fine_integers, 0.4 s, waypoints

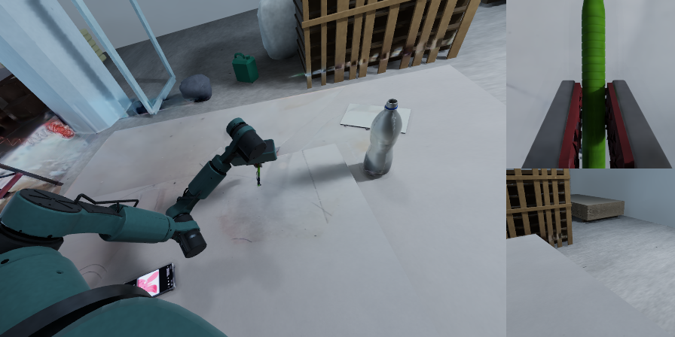R 560 -413 315, 100 0 2, 0 -100 -1, 86. L 674 440 71, 32 22 -92, 56 -83 -1, 9. Base. Head 37 52. Camera 296 28 647, 44 53 -72, 56 -79 -23
55974,-41263,31508,-21920,96,-22349,8600,67425,44043,7058,-28374,-8688,-5667,875,0,0,0,6531,9051

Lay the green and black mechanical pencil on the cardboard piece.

55971,-41266,31507,-21926,99,-22333,8600,69159,58930,2877,-29553,-5234,-4559,0,0,0,1,6518,9041
